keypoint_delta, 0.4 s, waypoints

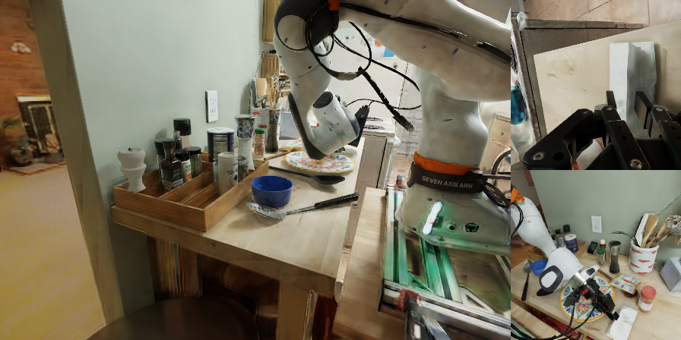R 379 259 1033, 49 59 64, -36 81 -47, 27. Camera 305, 1 34 94, 100 -3 0

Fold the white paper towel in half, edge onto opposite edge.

R494487492495512495497502497
